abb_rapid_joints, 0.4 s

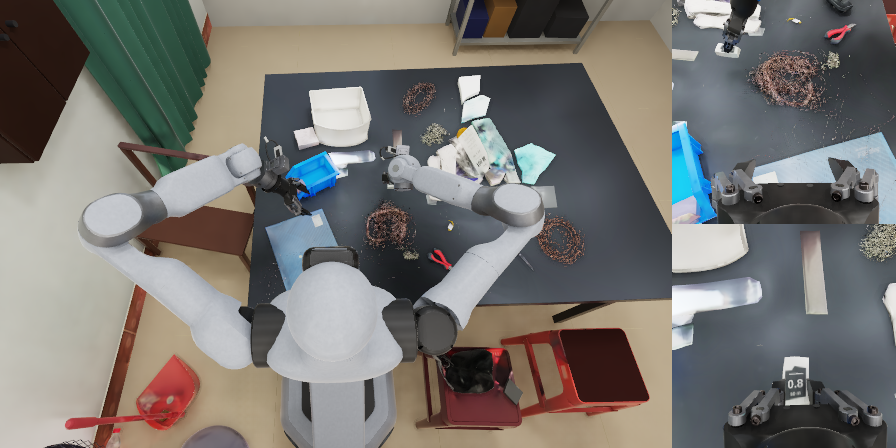R joints -136 -46 87 93 146 -21 44, 620 -237 92, 47 -5 -88, -10 -100 0, 24. L joints -72 -46 110 -103 -77 21 43, 454 70 223, 4 -54 -84, -100 -7 0, 82. Camera -142 -8 1231, 46 -1 -89, -4 -100 -1
T_ROB_R: MoveAbsJ [-136.5,-45.8,87.1,92.7,145.7,-20.8,44.3], vmax, fine, tool0;
T_ROB_R: g_MoveTo 23.5;
T_ROB_L: MoveAbsJ [-72.3,-45.9,110.3,-102.9,-76.6,20.6,43.0], vmax, fine, tool0;
T_ROB_L: g_MoveTo 82.2;

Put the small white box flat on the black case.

T_ROB_R: MoveAbsJ [-132.3,-29.8,83.6,107.2,144.0,-15.4,50.4], vmax, fine, tool0;
T_ROB_R: g_MoveTo 18.7;
T_ROB_L: g_MoveTo 83.3;
